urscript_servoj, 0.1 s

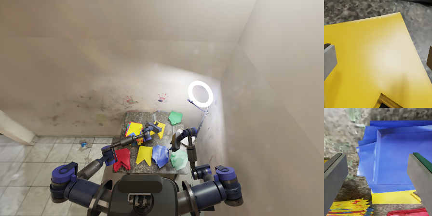R joints 122 -91 -85 -99 19 122 119, 412 -167 148, 5 31 -95, -99 10 -2, 50. L joints 38 93 -28 -56 -17 52 -43, 666 -43 91, 57 -37 -73, -53 -85 1, 78. Camera -96 -66 1356, 63 -1 -78, 1 -100 2
servoj([2.1208, -1.5848, -1.4920, -1.7354, 0.3332, 2.1329, 2.0777]) # right
rq_move(112) # right
servoj([0.6624, 1.6181, -0.4814, -0.9703, -0.2940, 0.9085, -0.7504]) # left
rq_move(34) # left

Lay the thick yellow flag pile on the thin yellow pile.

servoj([0.6435, 1.5474, -0.5128, -1.0951, -0.4182, 1.0429, -0.6363]) # left
